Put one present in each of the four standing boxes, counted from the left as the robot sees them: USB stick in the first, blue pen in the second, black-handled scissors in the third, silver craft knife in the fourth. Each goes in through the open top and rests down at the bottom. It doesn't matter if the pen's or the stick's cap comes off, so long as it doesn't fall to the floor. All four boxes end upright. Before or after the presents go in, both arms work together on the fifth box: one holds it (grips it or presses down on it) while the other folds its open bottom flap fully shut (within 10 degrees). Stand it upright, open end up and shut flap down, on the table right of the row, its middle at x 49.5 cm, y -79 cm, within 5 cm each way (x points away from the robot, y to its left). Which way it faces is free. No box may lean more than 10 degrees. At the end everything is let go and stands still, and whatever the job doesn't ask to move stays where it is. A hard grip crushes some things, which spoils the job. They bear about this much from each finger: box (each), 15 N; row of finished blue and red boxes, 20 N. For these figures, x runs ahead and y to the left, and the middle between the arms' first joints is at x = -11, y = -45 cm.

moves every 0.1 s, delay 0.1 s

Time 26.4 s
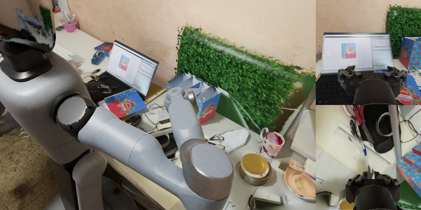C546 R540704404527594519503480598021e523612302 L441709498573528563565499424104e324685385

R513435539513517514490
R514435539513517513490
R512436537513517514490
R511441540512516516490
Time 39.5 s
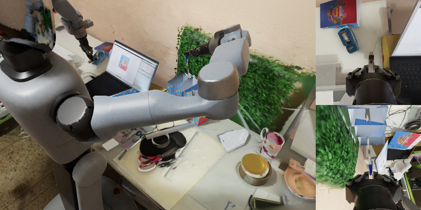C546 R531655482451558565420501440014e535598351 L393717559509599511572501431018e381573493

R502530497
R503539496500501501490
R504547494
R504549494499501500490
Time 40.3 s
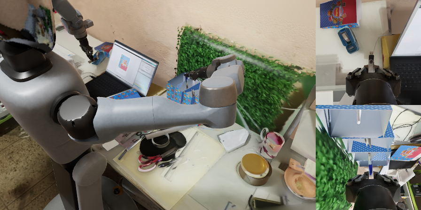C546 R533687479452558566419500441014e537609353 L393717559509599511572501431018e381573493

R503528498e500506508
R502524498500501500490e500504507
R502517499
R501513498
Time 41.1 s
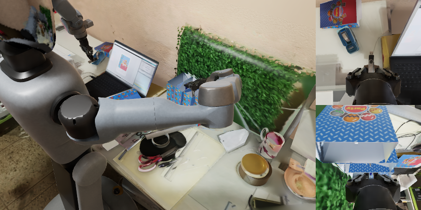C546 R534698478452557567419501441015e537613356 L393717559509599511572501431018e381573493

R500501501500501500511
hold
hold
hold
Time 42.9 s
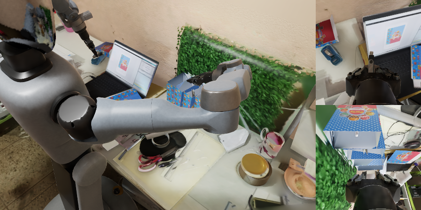C546 R535680469451561563421500439028e536603346 L411696542531595505543490410018e372557481

R466466500497493497507 L545469457500521487490e464489487
R464469502497493497500 L548471458500521485490
R460473504497492497500 L550475458500521486490
R458476507498492496500e494477510 L549479460500520487490
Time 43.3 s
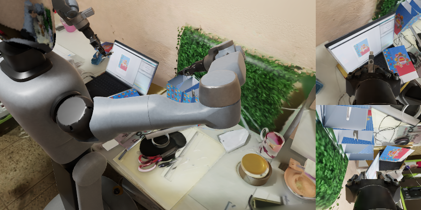C546 R522668469448566555427499432034e534596345 L430685525548587492511485402018e363554477

R456481508497493496500e494477513 L552482460501521487490e487508507
R455484509497493497500 L552485461501521487490e489513512
R462487508498494498500 L555489462500520487490
R471489506498495498500 L556492464500520488490
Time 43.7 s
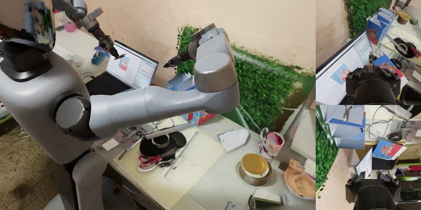C546 R506661472447570547433499426034e532589349 L452679508559577476479487403018e362557481

R485494503499497498500 L557494466501519489490
R494496502 L558494466501519489490e519524522
L557495466501520488490e521528523
L558493468500519487490
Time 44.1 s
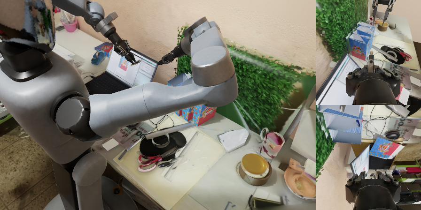C546 R502660473447571545435499424034e532587352 L476676492562567459450493414018e372565488

L547495475501515490490
L538496481501512492490
L520498493501506496490
L507500500e501506503
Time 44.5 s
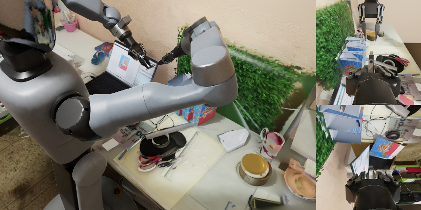C546 R502660473447571545435500424034e532587352 L491675483560561448435500424018e381572492

L501499504e495503503
L501499503
L501499503
L501499503
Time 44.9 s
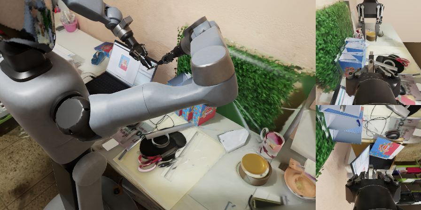C546 R502660473447571546435500424034e532587352 L491675483560561448435500424018e382573493

L501499503
hold
hold
hold
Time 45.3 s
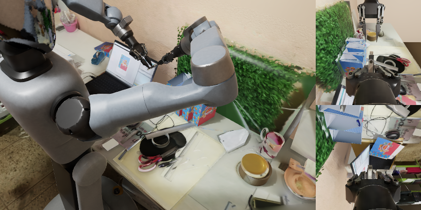C546 R502660473447571546435500424034e532587353 L491675484561561449435500424018e381573493

hold
R494507504
R489513509
R484518510
R484519510
R486516508
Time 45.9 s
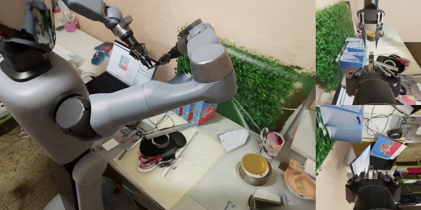C546 R497666478447572546435500424034e532588356 L491675484561561449435500424018e381573493

R488514505
R493509503
R495506502
R497503501501500501466
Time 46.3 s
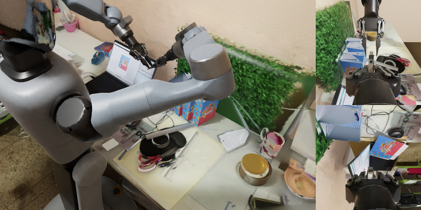C546 R495668480447572546435500424034e532589359 L491675484561561449435500424018e381573493

R498502500501500501466
R499502499500500501478
R500502499500501501485
R500502499500501500485
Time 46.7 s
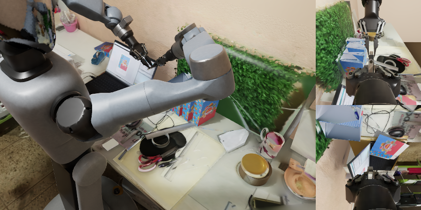C546 R494669480447571546435500424017e532589359 L491675484561561449435501424018e381573493

R500501499500500500485
hold
hold
hold
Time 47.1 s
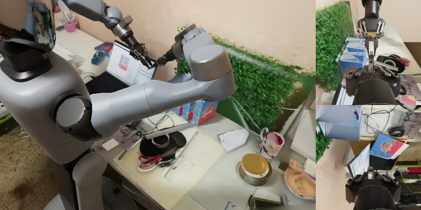C546 R494669480447571546435500424017e532589358 L491675484561561449435500424018e381573493

hold
L500500500500500500518
L500500500500500500518
L500500500500500500515
hold
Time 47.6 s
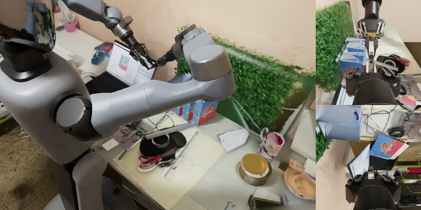C546 R494669480447571546435500424017e532589358 L491675484561561449435500424034e381573493

hold
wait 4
L493493505
L486487511
R505500500498501498490 L478483521501497500500
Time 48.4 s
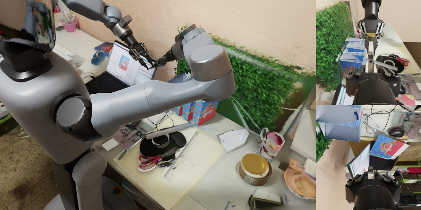C546 R495669479447571546434500424017e532589359 L487671487561561449436501423034e376571492

R510500499497502495490 L473484528503494501500
R517499499496502492490 L466493535507487501500
R520499499496503491490 L464502538509481501500e447489488
R521499499496503490490 L460508537509478502500e445493486
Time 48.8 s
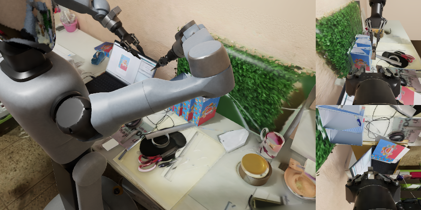C546 R500669479455578544432502426017e531586360 L476669502568565467451508413034e363567488

R521499499495503490490 L461508537510478502500
R521500499495503490490 L461508536510478502500
R521501499495503490490 L461509537510478501500
R520503500495503490490 L460510537510478502500e463503486
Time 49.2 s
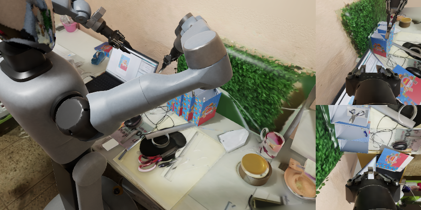C546 R509670478468586539430506429017e528581362 L460673520573569502482522404034e345564482

R520503501495503490490 L460510538510477502500e466506489
R519504501495503490490 L463508537510478501500
R519505501496503490490 L462509537510478502500
R518506502496503490490e487483516 L462509538510477502500
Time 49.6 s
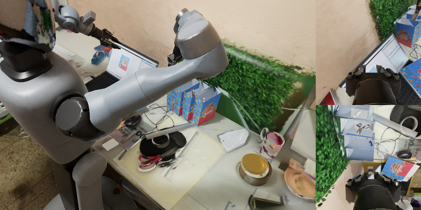C546 R516672478482592534428511431017e525576367 L443676539564567538515537408034e335566479

R518507502495503490490e484482519 L462510538510478502500e486516505
R518507502495503489490 L462511538510478502500e487521510
R519508502495504489490 L462511539510477501500
R515507501496503492490 L464512537510478501500
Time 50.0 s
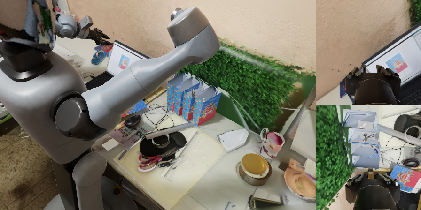C546 R523676479499596527427517434017e519570374 L424679559541558570546553429034e332574483

R511504502497502494490e485487516 L463514538510479501500
R508502501498501496490e485486512 L467524534510486499500e502534522
R504499501 L470534530510492497500e498542522
R503498500 L473550522509499495500
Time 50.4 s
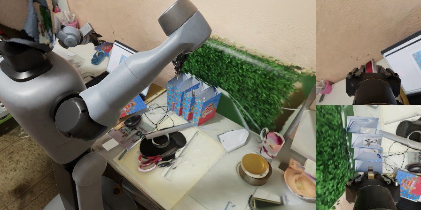C546 R526677479503597524427519434017e516568378 L413688571529547583559560445034e334584490

L481555519510505494500
Re492492504 L485554521507505496500
Re490491505 L493544526505503497500e518540518
L506531533503502499500e524531516
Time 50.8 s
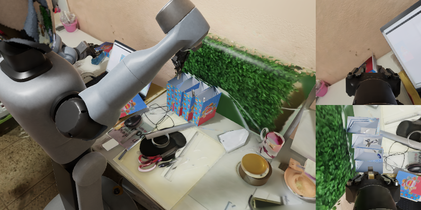C546 R526677479503597524427519434017e515566379 L409707579538535585561560448034e339601498

L512526535
L514516531
L510513524
Re493494504 L504508513
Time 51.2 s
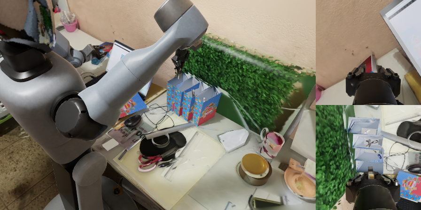C546 R526677478503597524427519435017e514565379 L413716591539535585560561448034e347609502

Re494495504 L502501505
hold
hold
hold
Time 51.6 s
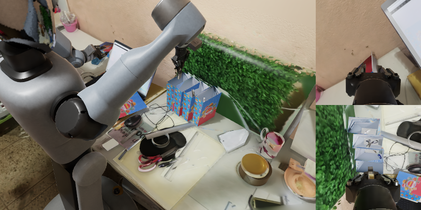C546 R526677479504597525427519434017e513565380 L413716592539534586560561448034e349610503

hold
R500510503 L504503505
R500519506499500499490 L507506511
R500533507497500499490 L509509516
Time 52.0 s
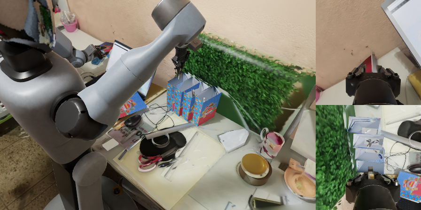C546 R526682480504597524427520434017e513568384 L415718595539535585560561448034e352613504

R501539509497500498490 L509510520501500501500
R502542509497501498490 L509510520502500501489
R502542508497501498490 L508509519502500501489
R504542508497501498490 L506508515501500501492
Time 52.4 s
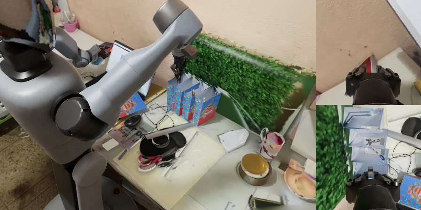C546 R527696484507598521428519434017e513575392 L419722601539534586559562449026e357617505

R504542507497501498490 L505505513
R505541506497501498490 L504504510
R506540505497501498490 L503504507
R506535505 L502502504
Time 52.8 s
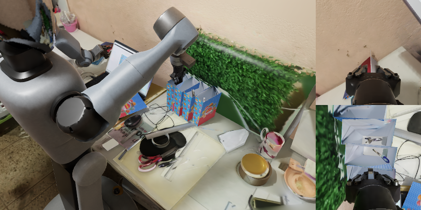C546 R528714487510598517427519434017e513586401 L420724605538534586559563449024e361620506

R505530505
R504523504 L501500500500500500481
R502518503 L501501499500500500481
R501511502 L501501499500500500489
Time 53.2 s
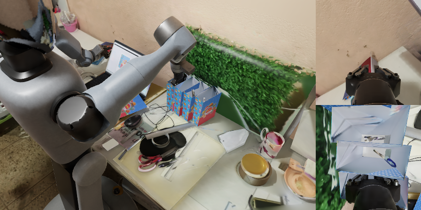C546 R530722488510598516427519434017e514592405 L420724606538534586559563449004e361620506

R501508501e506511498
R501504501500499499514e506508497
R499503499500500500512
R499501500500500500509
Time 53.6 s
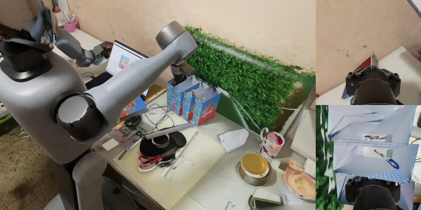C546 R530723489511598517428520433025e515595405 L421724606538534586559563449002e361620506

hold
hold
hold
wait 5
L500500500500500500522
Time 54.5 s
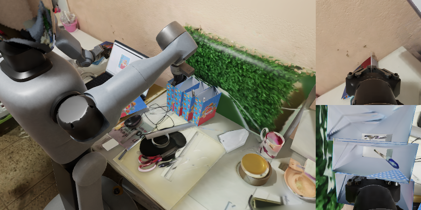C546 R530724489511598517428519433027e515595405 L421724606538534586559563449002e361621506

L500500500500500500522
L500500500500500500516
hold
hold
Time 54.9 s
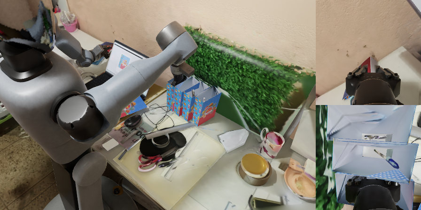C546 R530724489511598517428519433027e515595405 L421724606538534586559563449024e361621506

hold
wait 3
L500500500500500500481
L500500500500500500481
L500500500500500500488
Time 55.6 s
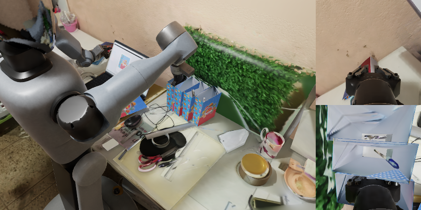C546 R530724489511598517428519433027e515595405 L421724606538534586559563449004e361621506

hold
hold
hold
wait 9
R500493499 L497491501496500496500
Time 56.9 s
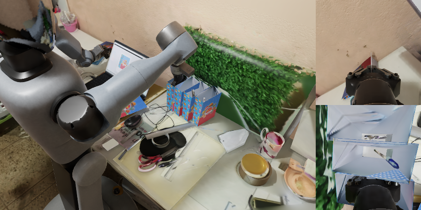C546 R530724488511598516428519433027e515594404 L421724605539534585559561448002e358619505

R499486497 L495483502493500492500
R498475497 L489470506490499487500
R496470497 L490465505487499485500
R496468496 L488460506487499484500
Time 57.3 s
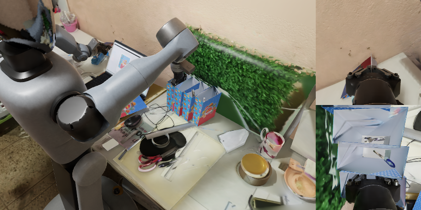C546 R529716487511598516428519434027e515589401 L417715606544540580568544441002e349614503

R496468495 L489460504487501484500
R496466495501500501500 L486460503487502485500
R496464495502500502500 L485458503487502486500
R496460494503500502500 L485456502487504486500
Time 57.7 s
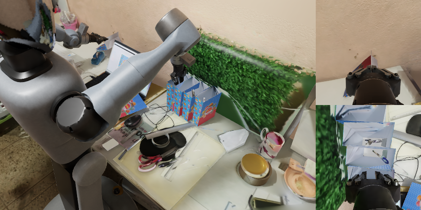C546 R528703484510598517427519434027e515580396 L413701606556546569572515432002e332609496

R495458493503499502500 L483454502487505486500
R495465495503499502500 L479453502487506487500
R497473496502499502500 L479452501487507487500
R493483489506498504500e503484474 L478453499487507488500
